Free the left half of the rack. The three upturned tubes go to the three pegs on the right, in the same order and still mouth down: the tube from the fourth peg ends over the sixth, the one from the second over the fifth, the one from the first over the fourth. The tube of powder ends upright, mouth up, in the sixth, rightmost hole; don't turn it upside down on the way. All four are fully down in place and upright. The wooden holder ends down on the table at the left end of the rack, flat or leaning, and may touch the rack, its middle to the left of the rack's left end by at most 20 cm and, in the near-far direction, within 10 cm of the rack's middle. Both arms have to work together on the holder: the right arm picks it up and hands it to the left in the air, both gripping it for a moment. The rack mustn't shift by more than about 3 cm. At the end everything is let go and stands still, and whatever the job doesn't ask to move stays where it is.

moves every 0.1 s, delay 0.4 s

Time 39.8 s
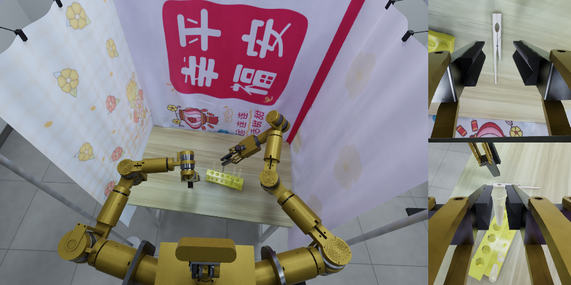C556 R518775399431572493489499599014e556716348 L468815392496594533401499489033e406727365

R517521498499505498490
R505518499
R500509499
R499503499
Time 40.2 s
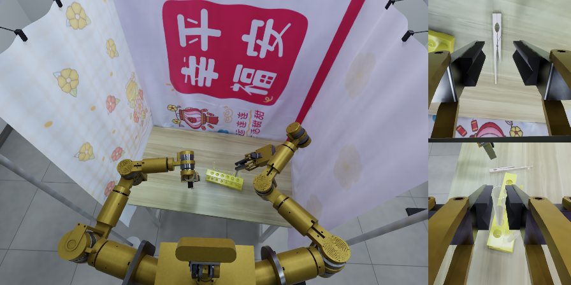C556 R534777393431572505506500600014e552722346 L468815392496594533401499489033e406727365

R500500500
hold
hold
R499500501
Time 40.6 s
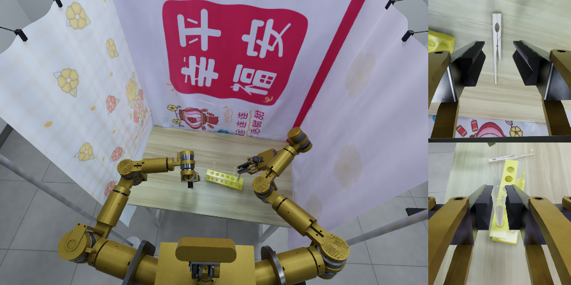C556 R536782393432573506509500600014e553727347 L468815392496594533401499489033e406727365

R498500502
R499502502
R500505501
R500506500e501510501
R500506500e501510501
R501508500
R500506500
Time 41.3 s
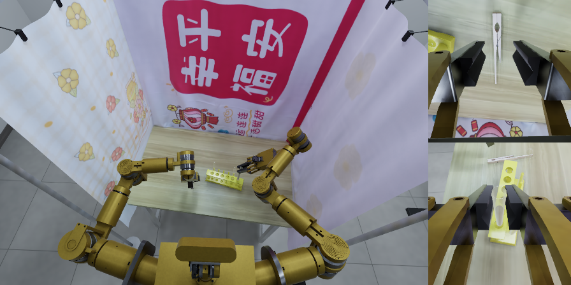C556 R536783394432573506509500600014e552728346 L468815392496594533401499489033e406727365

R500507500
R500509500
R500509500
R500509500
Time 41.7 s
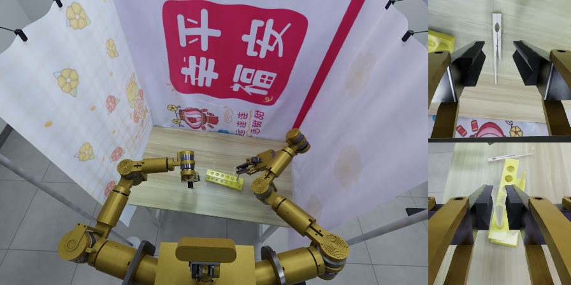C556 R535785394432573505508500600014e552730346 L468815392496594533401499489033e406727365

R500509499
R500509499
R500509500
R500509500
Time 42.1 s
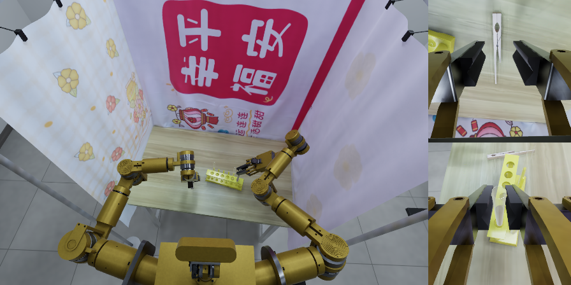C556 R536789394432573506509500600014e552732346 L468815392496594533401499489033e406727365

R500509500
R500509500
R500509499
R499509499
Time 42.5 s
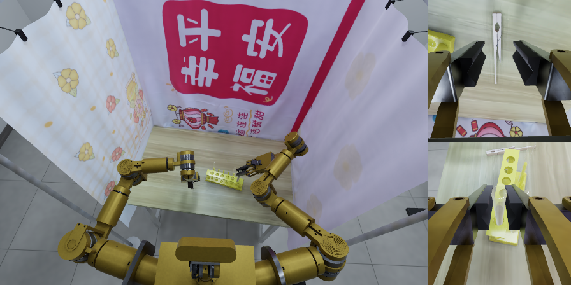C556 R536792394432573506509500600014e552735346 L468815392496594533401499489033e406727365

R499509500
R500509500
R500509500
R500509499
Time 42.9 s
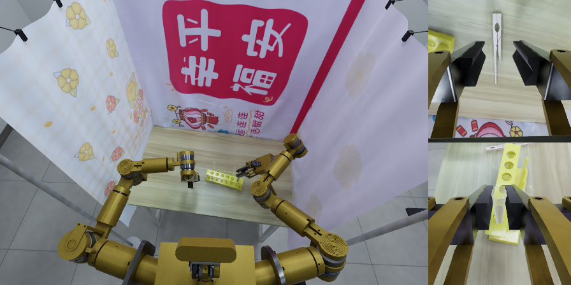C556 R536796394432573506509500600014e552737346 L468815392496594533401499489033e406727365

R500509499
R500509500
R500508500
R500506500
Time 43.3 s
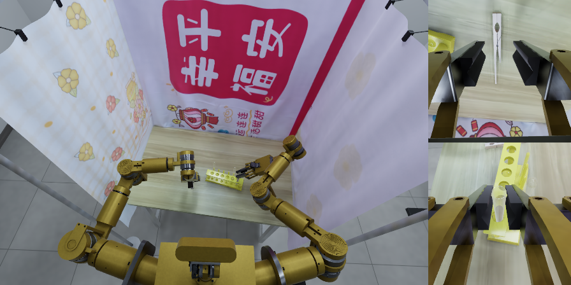C556 R536800394432573506509500600014e552739345 L468815392496594533401499489033e406727365

R500505500
R500504500
hold
hold
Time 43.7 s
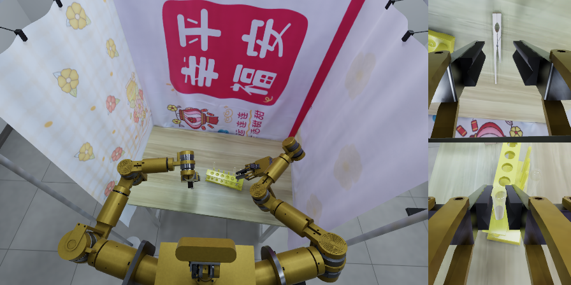C556 R536803394432573506509500600014e552741345 L468815392496594533401499489033e406727365

hold
hold
R500500500500500500514
R500500500500500500511
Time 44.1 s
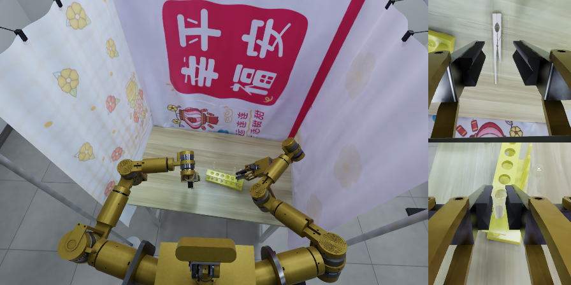C556 R536804394432573506509500600014e552742345 L468815392496594533401499489033e406727365

R500500500500500500508
hold
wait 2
R500495500
R500491500
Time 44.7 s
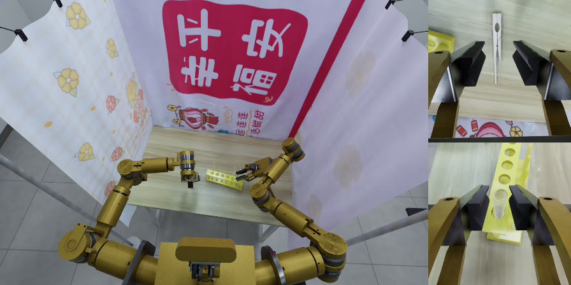C556 R536804394432573506509500600024e552741345 L468815392496594533401499489033e406727365

R500481500
R500472500
R499468502
R500468502
R495476504
R490485507501499500500
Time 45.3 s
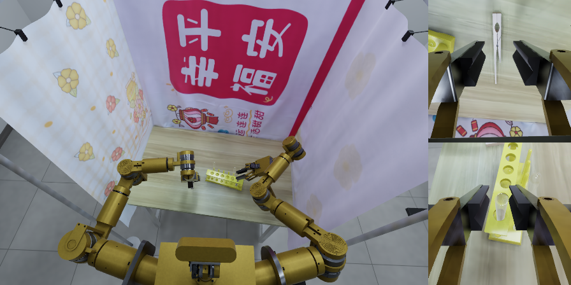C556 R536798394432573505509501600024e552738346 L468815392496594533401499489033e406727365

R479492511501498498500
R470497515500498497500
R458498519500497496500
R451499524500497495500
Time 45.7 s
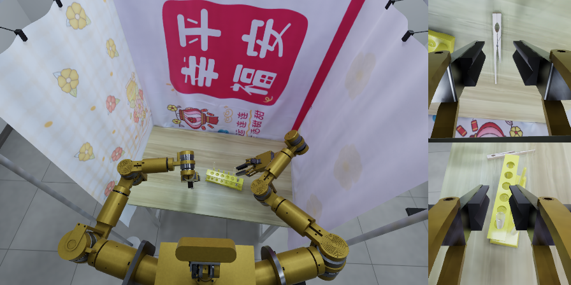C556 R534788395432573505508501600024e552732346 L468815392496594533401499489033e406727365

R449499523500495495500
R450498523501495495500
R464504518501497496500e509471507
R476511510500498497500e511475507
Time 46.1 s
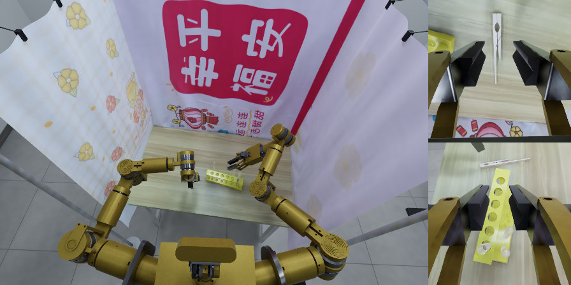C556 R517787405436577504506501600024e551729345 L468815392496594533401499489033e406727365

R486510505
R497510501
R500508500
R500503499e501496501
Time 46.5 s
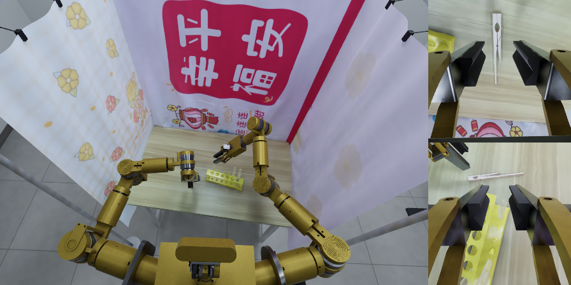C556 R500789413441581502502499600024e553722346 L468815392496594533401499489033e406727365

Re502495501
hold
hold
hold
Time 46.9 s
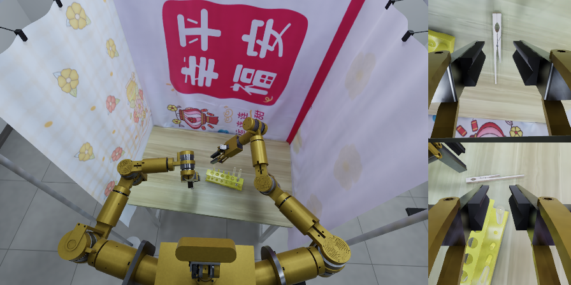C556 R501792414442581502502500600024e554720347 L468815392496594533401499489033e406727365

hold
hold
R500506500500500500509
R501512499500500500509
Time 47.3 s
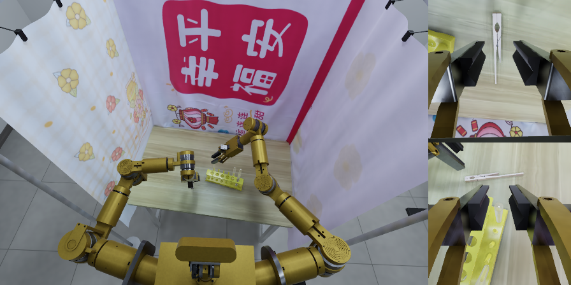C556 R500792414441581501502500600024e554720347 L468815392496594533401499489033e406727365

R500518499500500500507
R500524499
R500521498
R500517499
R500509499e502500502
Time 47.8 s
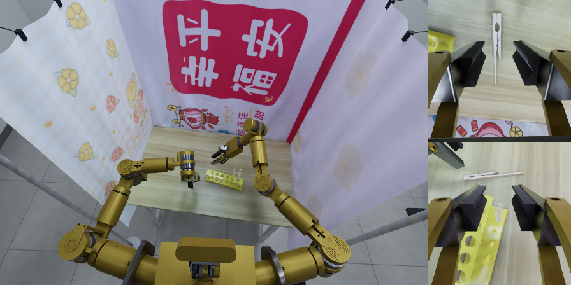C556 R500796414441581502502499600031e553722347 L468815392496594533401499489033e406727365

R500503499
R498499499
hold
hold
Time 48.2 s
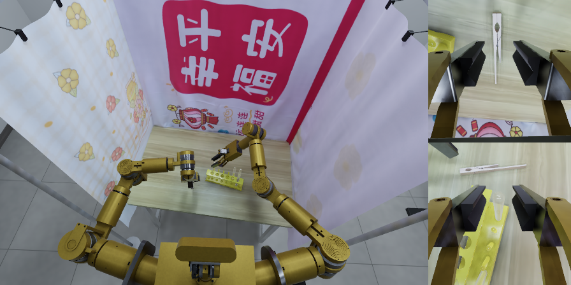C556 R501803414442581502502499600032e553725347 L468815392496594533401499489033e406727365

hold
R500500500500500500476
R500500500500499500476
R500500500500499500485
hold
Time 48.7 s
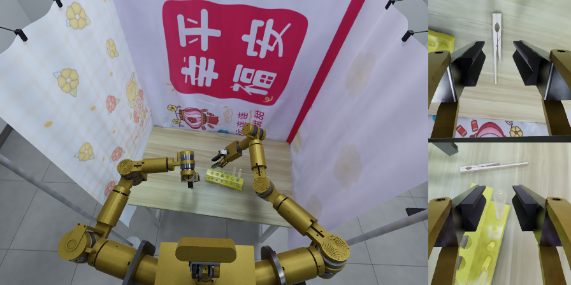C556 R501803414441581501502500600032e553725347 L468815392496594533401499489033e406727365

hold
hold
hold
hold
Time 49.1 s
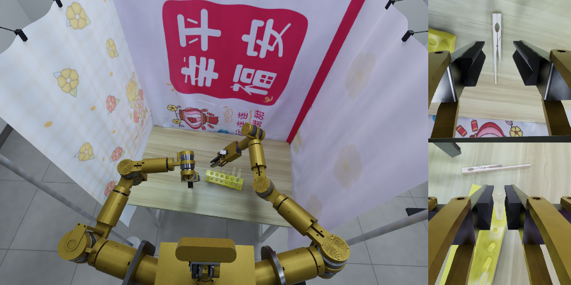C556 R499803413441581500501500600012e553724347 L468815392496594533401499489033e406727365

R500493501
R500487500
R500470501
R500456501
R500450502
R500449502
R506463501
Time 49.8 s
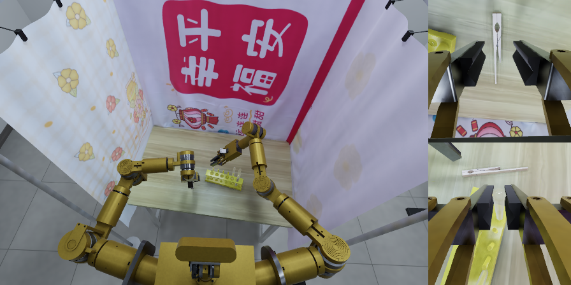C556 R499797413441581500501500600012e554720347 L468815392496594533401499489033e406727365

R512476500501501500490
R521490496500502500490
R530497493500502501490
R538500491500503501490
